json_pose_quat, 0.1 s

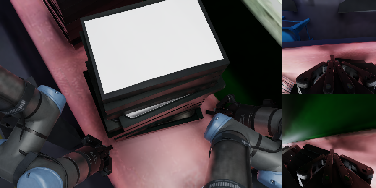R 520 -21 24, -28 58 -77, -42 -79 -45, 0. L 182 52 26, 47 12 -88, -2 99 13, 0. Camera 219 -84 831, 17 28 -95, 85 -53 0
{"right": {"position": [0.520, -0.021, 0.024], "rotation": [0.278, -0.925, 0.167, 0.201], "gripper": 0.000}, "left": {"position": [0.182, 0.052, 0.026], "rotation": [0.241, 0.006, 0.968, 0.065], "gripper": 0.000}}

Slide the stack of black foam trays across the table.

{"right": {"position": [0.520, -0.017, 0.024], "rotation": [0.276, -0.924, 0.175, 0.197]}, "left": {"position": [0.183, 0.062, 0.026], "rotation": [0.241, 0.016, 0.968, 0.068]}}
